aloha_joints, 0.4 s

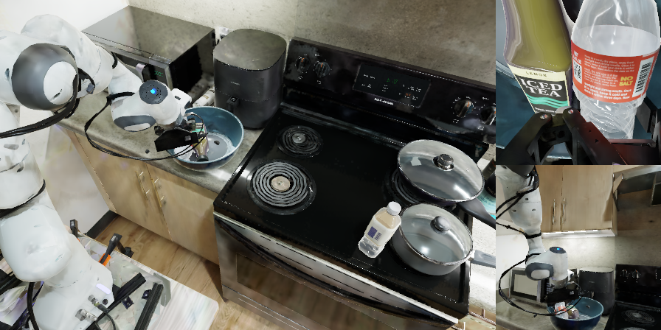R joints -26 9 33 -143 57 176 -88, 551 22 47, 43 18 -88, -59 80 -13, 55. Camera -129 -550 853, 60 27 -75, 42 -91 1
[-0.458, 0.154, 0.579, -2.494, 1.001, 3.076, -1.541, 0.63]

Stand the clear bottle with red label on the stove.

[-0.453, 0.167, 0.575, -2.476, 1.016, 3.072, -1.565, 0.12]
